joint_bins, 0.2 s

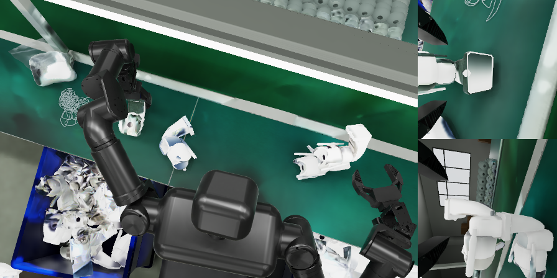R joints 49 -28 -81 -140 121 -42 -44, 295 -457 269, 89 33 -32, -36 93 -4, 94. L joints 53 149 12 -65 159 76 13, 393 405 90, -28 1 -96, 11 -99 -5, 94. Camera 3 24 1422, 23 5 -97, 19 -98 0

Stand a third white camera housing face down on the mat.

128 128 128 128 128 128 128 255 132 124 128 121 126 117 129 255
